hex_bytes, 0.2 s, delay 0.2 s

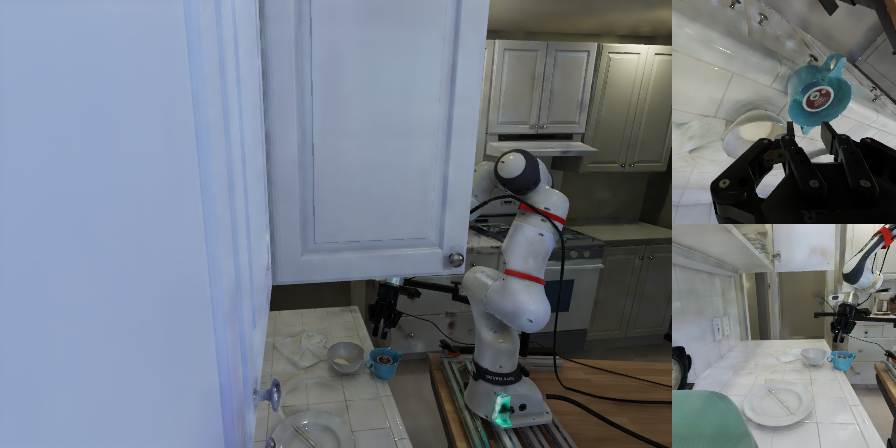R 144 651 1051, -24 88 -41, 62 -19 -76, 37. Camera 770, 0 25 97, 100 0 0

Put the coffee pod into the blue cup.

8087DA7EE7C87687D6A91
